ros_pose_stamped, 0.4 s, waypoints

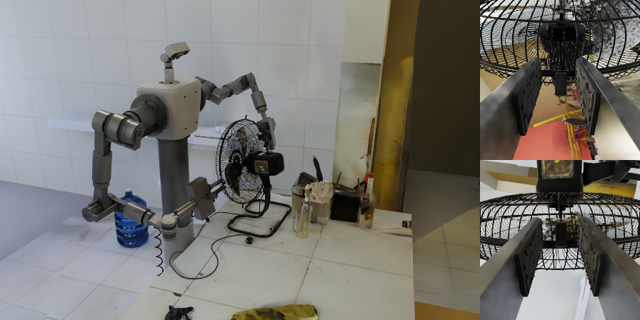R 267 -61 243, 35 92 19, 20 12 -97, 27. L 337 379 314, 15 -98 -8, 19 11 -98, 26. Camera 941 -1678 998, -32 88 -34, 94 34 0
right_pose: {position: {x: 0.2670, y: -0.0608, z: 0.2434}, orientation: {x: -0.634, y: 0.072, z: -0.194, w: 0.745}}
right_gripper: {position: 0.0266}
left_pose: {position: {x: 0.3370, y: 0.3789, z: 0.3143}, orientation: {x: 0.019, y: 0.734, z: -0.668, w: 0.123}}
left_gripper: {position: 0.0259}

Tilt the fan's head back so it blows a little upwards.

right_pose: {position: {x: 0.2598, y: -0.0762, z: 0.2394}, orientation: {x: -0.638, y: 0.068, z: -0.193, w: 0.743}}
right_gripper: {position: 0.0263}
left_pose: {position: {x: 0.3347, y: 0.3972, z: 0.3163}, orientation: {x: 0.013, y: 0.737, z: -0.664, w: 0.122}}
left_gripper: {position: 0.0258}
